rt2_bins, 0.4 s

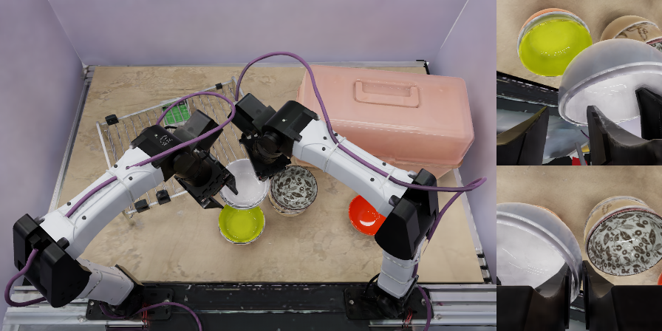R 255 -17 186, 30 15 -94, 40 -91 -2, 10. L 201 72 189, 16 -27 -95, 66 -69 30, 40. Camera -148 5 966, 48 2 -88, 0 -100 -2

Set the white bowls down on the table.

0 128 128 128 128 128 128 255 129 127 121 128 128 128 140
